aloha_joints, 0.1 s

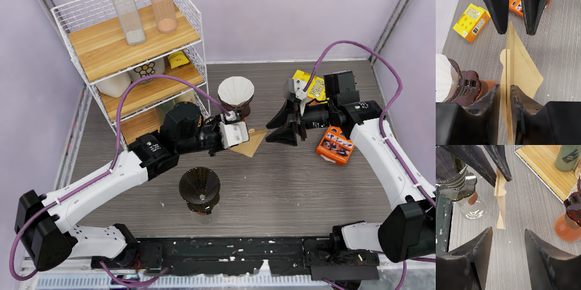R joints 11 74 67 -41 -68 -43, 253 -102 268, 6 96 -29, 99 -8 -6, 39. L joints -48 72 60 -10 18 35, 246 -20 269, 36 -86 -36, -88 -19 -43, 11. Camera -179 6 958, 50 3 -87, -1 -100 -4
[-0.840, 1.253, 1.047, -0.174, 0.308, 0.604, 0.12, 0.190, 1.294, 1.164, -0.723, -1.183, -0.759, 0.46]

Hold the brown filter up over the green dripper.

[-0.840, 1.253, 1.047, -0.174, 0.308, 0.604, 0.08, 0.207, 1.288, 1.117, -0.625, -1.209, -0.693, 0.46]
